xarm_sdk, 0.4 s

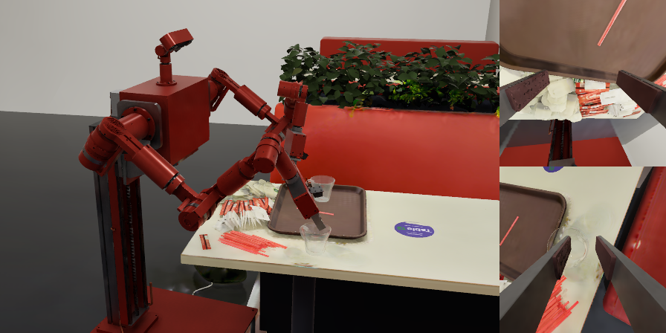R 579 -228 118, 35 40 -85, 49 -85 -20, 32. L 387 115 91, -10 -23 -97, 40 -90 17, 94. Camera 902 -1677 818, -32 88 -34, 94 34 0
right.set_servo_cartesian([578.6, -227.8, 118.2, -167.0, -29.6, 23.8])
right.set_gripper_position(294)
left.set_servo_cartesian([386.8, 114.7, 91.4, 169.9, 10.7, 22.3])
left.set_gripper_position(849)

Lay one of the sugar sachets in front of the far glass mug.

right.set_gripper_position(284)
left.set_servo_cartesian([347.1, 14.1, 90.4, 171.5, 14.6, 32.6])
